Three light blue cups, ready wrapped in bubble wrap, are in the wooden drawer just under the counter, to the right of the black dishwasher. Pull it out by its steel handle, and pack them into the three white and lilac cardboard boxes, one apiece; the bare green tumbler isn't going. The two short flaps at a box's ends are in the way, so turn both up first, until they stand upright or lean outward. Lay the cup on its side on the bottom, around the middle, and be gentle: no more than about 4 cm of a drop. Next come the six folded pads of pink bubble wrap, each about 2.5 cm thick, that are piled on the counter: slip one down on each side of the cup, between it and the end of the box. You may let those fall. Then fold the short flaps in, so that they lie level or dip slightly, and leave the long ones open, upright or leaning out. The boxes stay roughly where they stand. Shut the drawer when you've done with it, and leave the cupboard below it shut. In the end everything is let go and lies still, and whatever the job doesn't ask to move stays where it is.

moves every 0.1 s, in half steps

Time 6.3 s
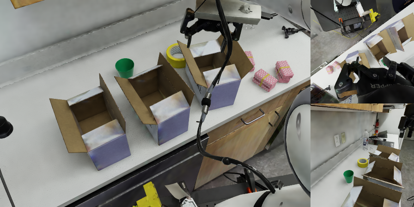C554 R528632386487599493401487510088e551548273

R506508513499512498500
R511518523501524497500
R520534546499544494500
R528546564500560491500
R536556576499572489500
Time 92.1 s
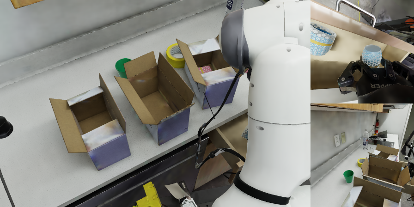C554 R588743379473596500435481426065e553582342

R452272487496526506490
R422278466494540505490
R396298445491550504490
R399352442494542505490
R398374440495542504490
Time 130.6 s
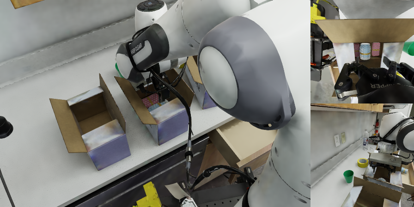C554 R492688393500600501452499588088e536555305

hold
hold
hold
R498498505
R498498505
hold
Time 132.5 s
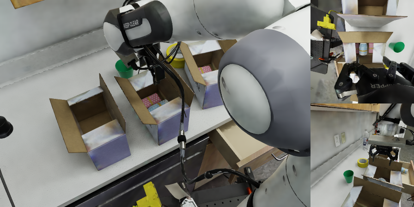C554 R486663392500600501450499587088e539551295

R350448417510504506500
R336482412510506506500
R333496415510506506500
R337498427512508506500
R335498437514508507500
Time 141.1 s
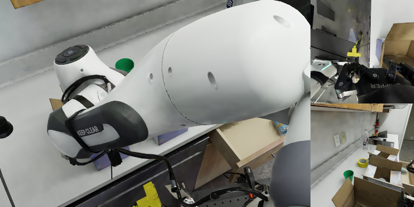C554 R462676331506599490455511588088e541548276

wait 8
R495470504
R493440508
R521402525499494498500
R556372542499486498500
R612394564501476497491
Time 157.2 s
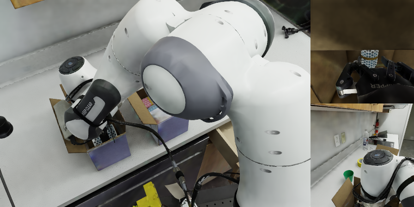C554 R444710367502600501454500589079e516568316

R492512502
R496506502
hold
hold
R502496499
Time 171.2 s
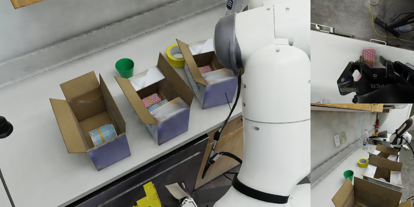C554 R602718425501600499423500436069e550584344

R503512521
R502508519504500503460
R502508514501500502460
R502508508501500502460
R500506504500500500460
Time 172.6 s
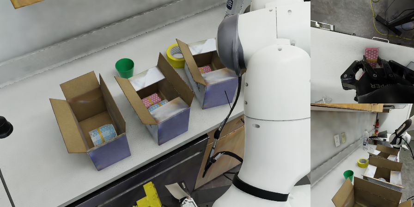C554 R602719428500600501423500436045e552585344

R497442495498524501490
R498386496498548501490
R499332498500564500490
R496290497502576499490
R492270493502582499490
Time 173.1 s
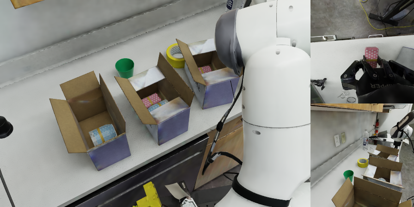C554 R603700430499600500407500463045e549579339

R480272481500588500490
R469280473498590501490
R430310460499586503490
R395338448501582502490
R354390435502568504490
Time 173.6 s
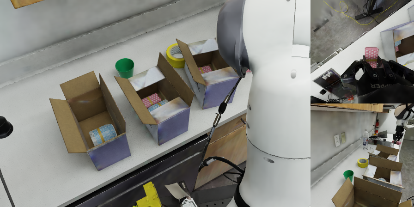C554 R597667429499600501400499510045e546565325

R326434419503556507490
R312470408504546509490
R310488404507540510490
R313496405510536511490
R311496406510534513490
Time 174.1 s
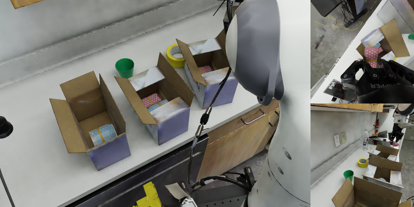C554 R560659418497600503408496540045e546553304

R310494409510532513490
R312492412512532512490
R315492413512532512490
R317494414511534510490
R320494415511534510490
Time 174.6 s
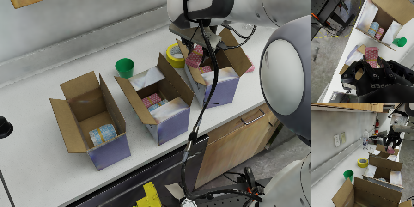C554 R523659405493599507418490556045e551550292

R322494419511534510490
R323496422511532510490
R327496425511532510490
R330496426511534508490
R331496428511534508490
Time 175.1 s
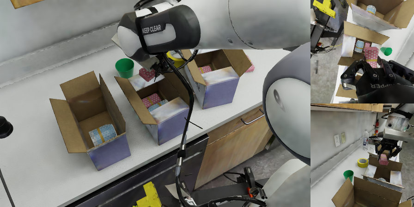C554 R491659394490599513429484569045e548549288

R330496431511534508490
R328498436511534508490
R328502442510534506490
R324504451510532506490
R339526468508530507490
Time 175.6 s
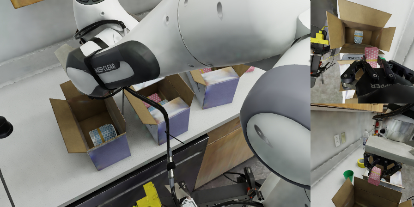C554 R454658378489598519446478581045e539550288

R353550484508526507490
R393584509506520504490
R426608526505514502490
R455622541505510502490
R469626546505506502490
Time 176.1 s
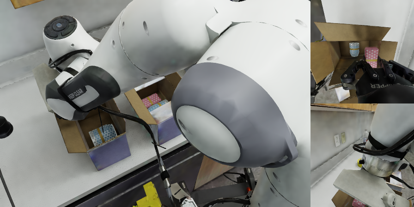C554 R438676377488597520454477586045e524555297

R477612544507504501490
R480596541507504501490
R484556532505504502490
R486524522505504502490
R490498516505502502490
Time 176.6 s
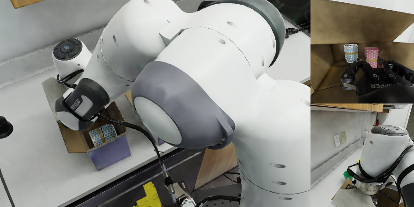C554 R436692382490597521454477586045e514562305

R492486511506502504490
R494484507506502504490
R495486504505502502490
R499488503
R500490500
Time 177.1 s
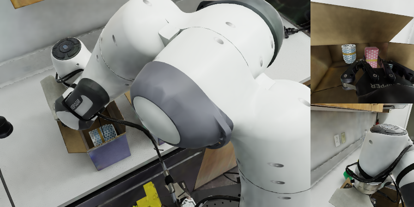C554 R435691383489597523455475586045e514563305

R501492497
R502494495
R502496495
R504498494
R505500496
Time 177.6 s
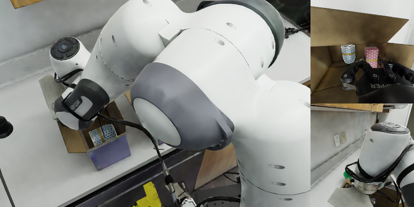C554 R434690383488596524456474586045e514562305

R506502495
R507502497
R505502496
R503500496
hold
hold
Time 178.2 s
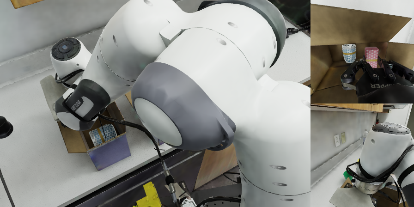C554 R435690383489597523456474586045e515562304

hold
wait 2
R498500501500500500514
R498500501500500500512
R498500501500500500512
R500500500500500500505
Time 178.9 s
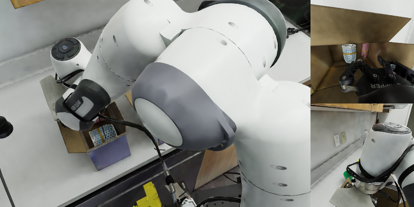C554 R435690382489597523456474586057e515562304

hold
hold
hold
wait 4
R502474495
R506446488
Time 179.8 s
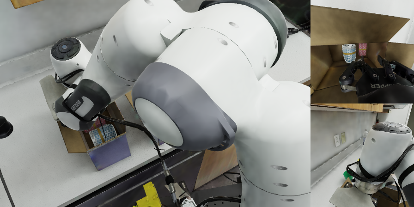C554 R435689383488596524456474586056e516561303

R515396475
R523356460
R548338462496496497500
R570336466496492497500
R616390502495480494513
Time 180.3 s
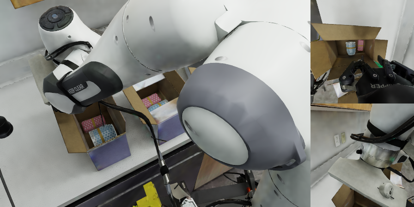C554 R439664380488596525454472585058e528553295

R650442535494472492513
R673486561491466491510
R678508572489462492500
R672512573489460492500
R664506570489458492500
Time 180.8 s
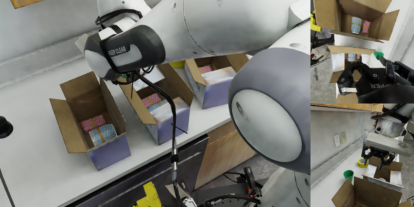C554 R471659394489597520437477574070e541550291

R657502569490456494500
R654498568490456494500
R654496573490456494500
R652494578490456494500
R650494586490456494500
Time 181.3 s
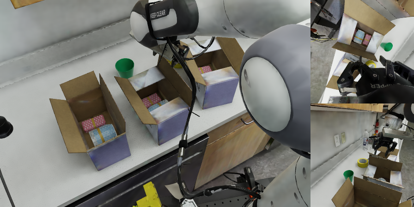C554 R501660406491598515421483559070e545550293

R648498593490454494500
R647502600490454494500
R647506605492456493500
R648508607492456493500
R647508609491456491500
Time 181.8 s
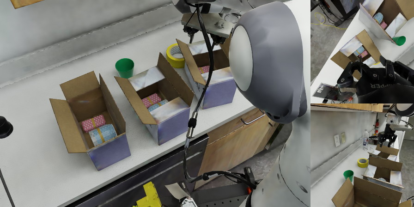C554 R535658421493599510407490535070e545553303

R648508611489454492500
R649508613489454492500
R651510617490456494500
R652512618492456493500
R652520618493456494500
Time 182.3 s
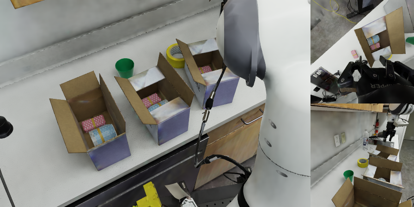C554 R563658435497600505401496514070e545560318

R652530618491456495500
R627574608492460497500
R605616599492466497500
R560662575494474501500
R525690557495482503500
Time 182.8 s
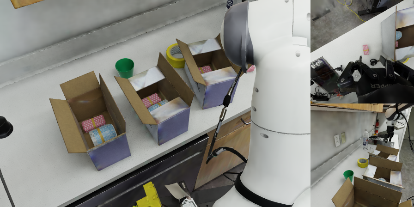C554 R590672449501600500400501494070e552577338

R502700546499486503500
R492696539502490504500
R491664533504492505500
R494632529504494505500
R498580528504494505500
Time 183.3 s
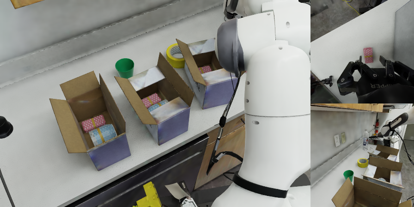C554 R590702451502600498400502492070e553590347

R497542526505496506500
R495516527505496506500
R495508527505496506500
R493510523505494506500
R494512520503496507500
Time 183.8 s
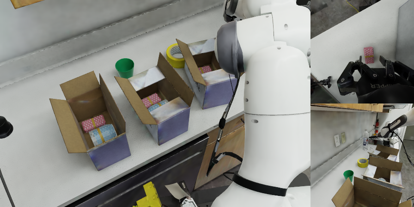C554 R590705452502600499400502491070e553593348

R496514515503496505500
R499514512
R499510507
R498506505
hold
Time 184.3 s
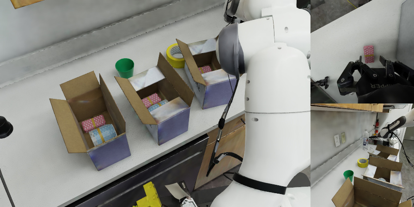C554 R590708454500600500401500489070e554595349

hold
R499496498
R500496496
R500498496
R500498496
R500498496
R500498496
R500498496
R500514496500496500500
R500530496500492500500
R499548498500488500500
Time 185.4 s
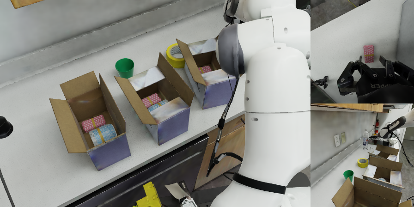C554 R590709454500600500401500487070e554596350

R500562500500486500500
R501568506502486499500
R502566510502486499500
R504546514502490499500
R505526515504492498500
